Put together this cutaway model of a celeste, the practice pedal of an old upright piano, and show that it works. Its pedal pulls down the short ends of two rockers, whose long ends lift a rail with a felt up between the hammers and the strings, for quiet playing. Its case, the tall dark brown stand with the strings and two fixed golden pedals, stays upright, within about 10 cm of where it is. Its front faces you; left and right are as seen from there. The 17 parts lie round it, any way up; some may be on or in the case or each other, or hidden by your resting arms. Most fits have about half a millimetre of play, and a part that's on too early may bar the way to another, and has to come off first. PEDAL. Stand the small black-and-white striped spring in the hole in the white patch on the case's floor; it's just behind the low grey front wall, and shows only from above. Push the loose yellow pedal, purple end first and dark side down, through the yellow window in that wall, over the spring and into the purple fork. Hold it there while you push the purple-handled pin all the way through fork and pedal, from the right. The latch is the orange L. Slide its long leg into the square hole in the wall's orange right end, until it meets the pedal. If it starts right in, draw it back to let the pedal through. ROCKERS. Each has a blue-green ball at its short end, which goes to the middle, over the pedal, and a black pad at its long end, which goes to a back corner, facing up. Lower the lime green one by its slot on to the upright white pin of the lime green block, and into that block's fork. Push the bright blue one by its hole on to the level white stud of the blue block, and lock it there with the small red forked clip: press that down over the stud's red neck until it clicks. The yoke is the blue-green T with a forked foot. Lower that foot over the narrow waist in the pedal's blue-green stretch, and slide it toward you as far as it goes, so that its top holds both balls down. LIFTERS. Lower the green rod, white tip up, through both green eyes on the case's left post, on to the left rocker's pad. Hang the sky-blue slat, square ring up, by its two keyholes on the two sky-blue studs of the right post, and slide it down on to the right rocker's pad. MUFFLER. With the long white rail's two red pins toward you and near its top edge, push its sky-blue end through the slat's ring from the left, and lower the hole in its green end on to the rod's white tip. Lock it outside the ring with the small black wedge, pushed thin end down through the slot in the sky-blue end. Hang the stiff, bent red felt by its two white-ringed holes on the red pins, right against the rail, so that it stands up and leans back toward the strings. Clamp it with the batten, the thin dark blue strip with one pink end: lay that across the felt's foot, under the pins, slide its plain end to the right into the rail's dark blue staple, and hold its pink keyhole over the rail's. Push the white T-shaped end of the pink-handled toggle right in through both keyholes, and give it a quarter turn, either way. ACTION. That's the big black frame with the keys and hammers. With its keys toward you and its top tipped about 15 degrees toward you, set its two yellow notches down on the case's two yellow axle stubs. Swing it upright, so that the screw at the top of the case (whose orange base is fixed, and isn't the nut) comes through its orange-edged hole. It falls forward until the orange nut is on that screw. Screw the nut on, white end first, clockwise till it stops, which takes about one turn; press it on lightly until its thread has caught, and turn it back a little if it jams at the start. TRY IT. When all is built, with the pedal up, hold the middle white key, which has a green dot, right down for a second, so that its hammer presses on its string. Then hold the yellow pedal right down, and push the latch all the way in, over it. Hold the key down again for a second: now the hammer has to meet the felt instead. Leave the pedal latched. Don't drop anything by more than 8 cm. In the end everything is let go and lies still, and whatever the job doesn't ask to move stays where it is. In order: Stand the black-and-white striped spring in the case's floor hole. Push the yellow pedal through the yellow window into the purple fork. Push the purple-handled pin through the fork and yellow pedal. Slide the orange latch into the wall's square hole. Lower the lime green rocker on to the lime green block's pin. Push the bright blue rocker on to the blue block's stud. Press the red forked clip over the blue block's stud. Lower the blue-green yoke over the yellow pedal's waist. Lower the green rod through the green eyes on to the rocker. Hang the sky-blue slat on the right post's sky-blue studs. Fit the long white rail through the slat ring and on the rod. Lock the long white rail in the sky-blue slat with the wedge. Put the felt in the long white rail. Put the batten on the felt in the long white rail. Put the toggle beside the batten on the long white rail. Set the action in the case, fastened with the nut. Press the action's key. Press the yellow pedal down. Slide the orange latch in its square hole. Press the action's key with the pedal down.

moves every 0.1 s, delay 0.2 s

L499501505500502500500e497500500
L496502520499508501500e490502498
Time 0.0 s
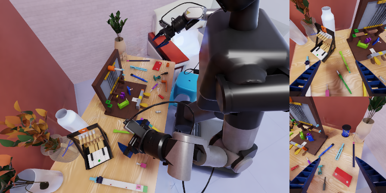C556 R520641463421559484481501598102e636586451 L479645291430559540549498587102e584634269

L492504541498517502500e480503496
L491506559497524503500e471503495
L495508572496530505500e464502495
L501511580494535506500e458500496
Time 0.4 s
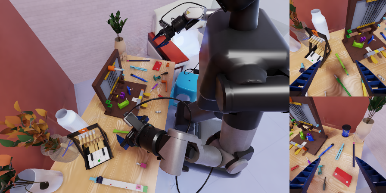C556 R520641463421559484481501598102e636586451 L477647302436558550562501578102e579635268

L509515581491538506500e453498496
L517520577489540507500e450494497
L523525567487540508500e451491498
L526530552486538508500e453488499
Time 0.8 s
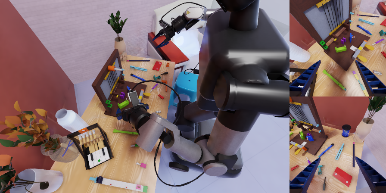C556 R520641463421559484481501598102e636586451 L477651329458560568589513544102e564635266

L527534537485536508500e456485499
L524536522484532507500e460484500
L519534509485527506500e466484501
L514529500487522505500e473486500
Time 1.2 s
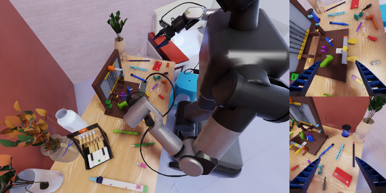C556 R520641463421559484481501598102e636586451 L489665352492573568594528481102e544630265

L509522495490516504500e480488500
L504513495494510502500e488493500
L501505498498504501500e495497501
hold
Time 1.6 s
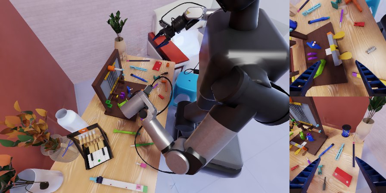C556 R520641463421559484481501598102e636586451 L494675353504582556583528452102e535625266

hold
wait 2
L502500502499502500500e498499501
L509500509499506500500e493497504
L517501518499511501500e486494507
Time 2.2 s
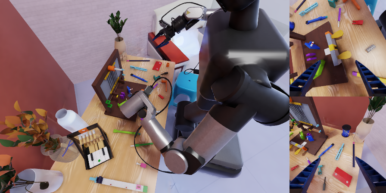C556 R520641463421559484481501598102e636586451 L494677353506584555581528448102e533624266

L526503522498516501500e480490510
L532505521496521502500e476487514
L534508517494523502500e473483516
L535512509492524502500e472480518
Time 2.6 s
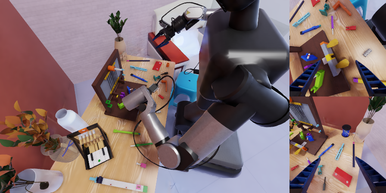C556 R520641463421559484481501598102e636586451 L501677359513584552573528437102e529622268

L532516498490524503500e472477517
L526519488489522503500e474475517
L518520479488520504500e476474516
L511519472487518504500e479475514
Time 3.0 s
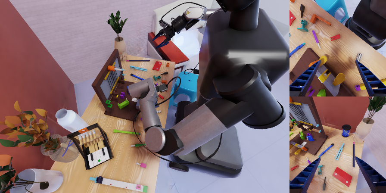C556 R520641463421559484481501598102e636586451 L517683362527590534543520412102e517613276

L504516470488515504500e483477513
L498513471489511504500e486479510
L496509476491508503500e490484508
L496505485495505502500e494490505
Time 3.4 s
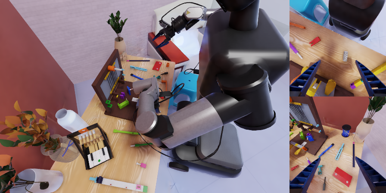C556 R520641463421559484481501598102e636586451 L522690351527596511519506402102e509604281

L497502495e498496502
hold
hold
hold
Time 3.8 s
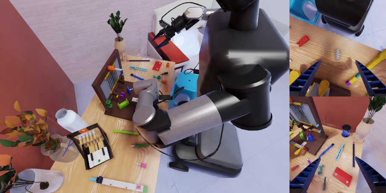C556 R520641463421559484481501598102e636586451 L521692346526597504513500401102e507600283

hold
L500499500500500500460
L500499500500500500460
L500500500500500500460
L500500500500500500461
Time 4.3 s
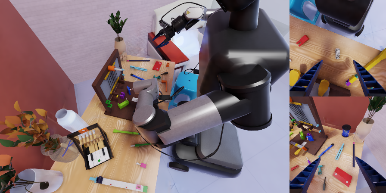C556 R520641463421559484481501598102e636586451 L521692346525597504514500401079e507600283

L501500500500500500474
L500500500500500500489
L500500500
hold
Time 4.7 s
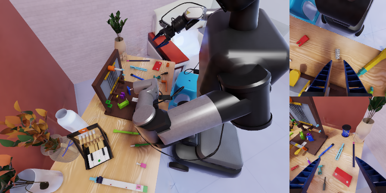C556 R520641463421559484481501598102e636586451 L521692346525597504513500401032e507600283

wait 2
L501506501
L503511502
L505515501500501499500
L505515500
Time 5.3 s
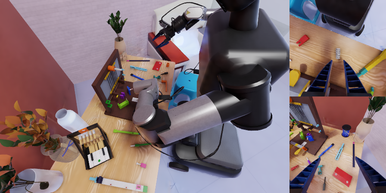C556 R520641463421559484481501598102e636586451 L521693346525597504514500401032e507601283

L504514500500502500500
L504512500
L504511500
L503511500
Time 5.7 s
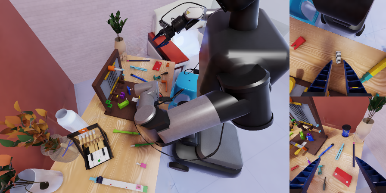C556 R520641463421559484481501598102e636586451 L522698347526597503512500401032e508604285

L503510500
L503509499
L503507499
L502504499499500499468
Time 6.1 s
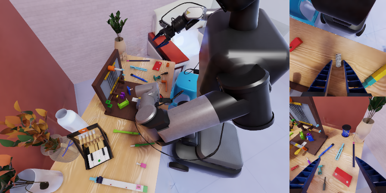C556 R520641463421559484481501598102e636586451 L523702347525597503511500401032e509606286

L502502499500500499468
L501501499500500500482
L501501500500500500486
L501501499500500500486
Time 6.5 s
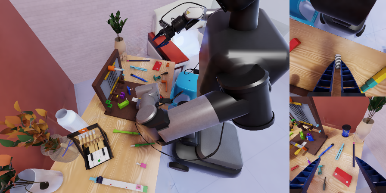C556 R520641463421559484481501598102e636586451 L523703347526596503511500401014e510606286

L501501499500500500486
L501495499
L501489499
L499485500
L497483502
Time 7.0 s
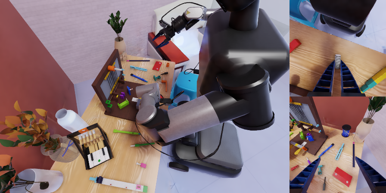C556 R520641463421559484481501598102e636586451 L524702347526596503511500401014e509606286

L498488501
L498495501
L499498500
L498499501
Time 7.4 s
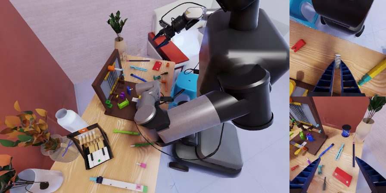C556 R520641463421559484481501598102e636586451 L524697347526596503511500401014e508603285

L498499501
L498499501
L499499501
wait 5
L496496502500499501490e498497501
L486487508500496504490e494489503
L473474515501492508490e489478504
L464463520503488511490e486468505
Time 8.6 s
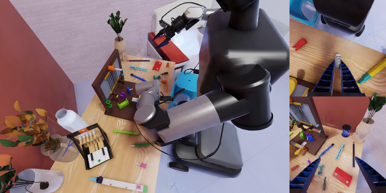C556 R520641463421559484481501598102e636586451 L523697347526597503512500401014e508603285

L460455524504486512490e486462506
L462451525504487512490e488459507
L467449524505487512490e490459507
L473453521506488511490e493462504
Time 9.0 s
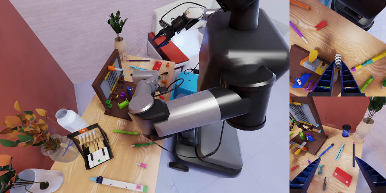C556 R520641463421559484481501598102e636586451 L510683355511599509529506404014e503591287

L480463515505491508490e496470503
L488477509503495505490e498481502
L496491503e499492501
hold
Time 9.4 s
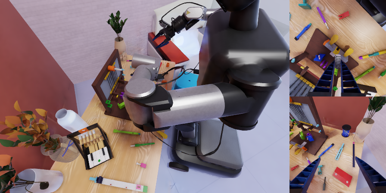C556 R520641463421559484481501598102e636586451 L498663364494598518544518412014e500576289

L500502498
L500501498
hold
hold
hold
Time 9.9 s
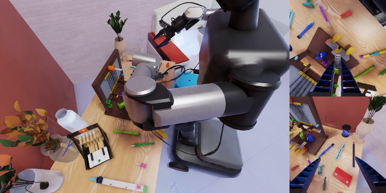C556 R520641463421559484481501598102e636586451 L498662365493598518545519413014e500575290

R500502498499500500500e500501500
R501506493496499500500e499504499
R501512485492499500500e498508499
R502517476487499499500e497511498
R502521467483498499500e496515497
R501522461481497500500e494518496
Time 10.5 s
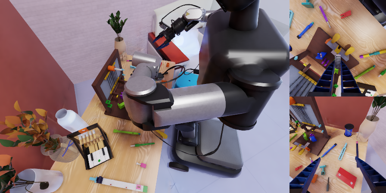C556 R520644458421558478480510597102e636588451 L498662365493598518545519413014e500575289

R500522454478496501500e493521496
R499520448475496502500e491523495
R498516443473496502500e489525494
R496512441473496503500e487526493
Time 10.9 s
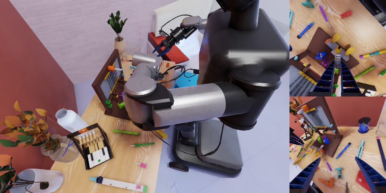C556 R520651444422550461476533591102e634594450 L498662365493598518545519413014e500575289

R495507440472496504500e485527492
R494503441471497504500e484527491
R493500444472498504500e482526490
R493499447473499504500e481525490
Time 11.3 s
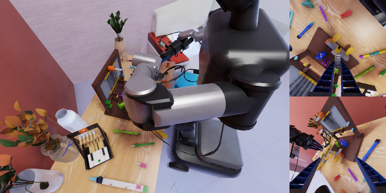C556 R519655420423526442468564570102e629604447 L498662365493598518545519413014e500575289

R493499450474500503500e479525489
R493501455476501502500e478523488
R493502459479501501500e477521488
R494505462481501500500e477519489
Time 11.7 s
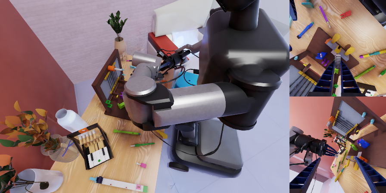C556 R516654399422497437463584541102e622614443 L498662365493598518545519413014e500575289

R494507466484502499500e477517489
R495511469487502498500e479515489
R496512472490502498500e480513489
R497514475492502497500e482511490
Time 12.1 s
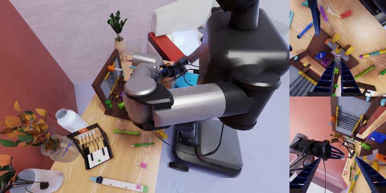C556 R513656384420478445464592516102e612623438 L498662365493598518545519413014e500575289

R498513478494501497500e484509491
R499512482496501497500e486507493
R499510486498501498500e489505495
R501508489e491504496
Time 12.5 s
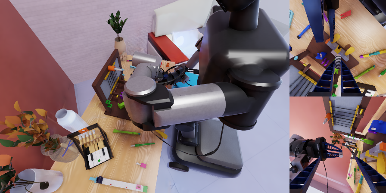C556 R511661375417476450468595507102e605627434 L498662365493598518545519413014e500575289

R500505493499500499500e495502497
R500502497e498501499
hold
hold
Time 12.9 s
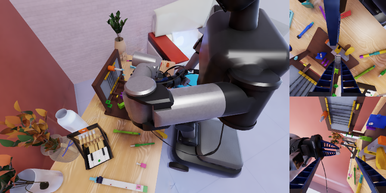C556 R511664372416476452470595506102e603628432 L498662365493598518545519413014e500575289

hold
hold
R496499498500500500460
R493498496500500500460
R492497495500500500460
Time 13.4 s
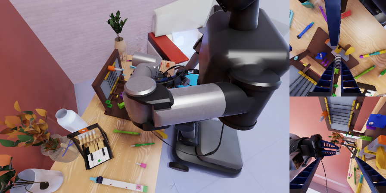C556 R511664372416476452470595506096e602628432 L498662365493598518545519413014e500575289

R492497496500500500460
R492497497500500500469
R493497497500500500484
R494497497
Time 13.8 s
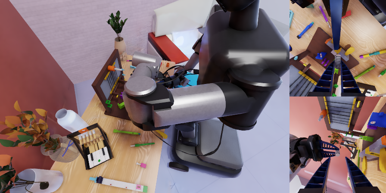C556 R508663370416477451471595506037e601629432 L498662365493598518545519413014e500575289

R494497498
R496498499
R496498499
R495499498
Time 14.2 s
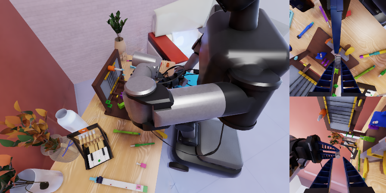C556 R506663369416477451471595506028e600629432 L498662365493598518545519413014e500575289

R495498498
R495498498
R495499499
R495498498
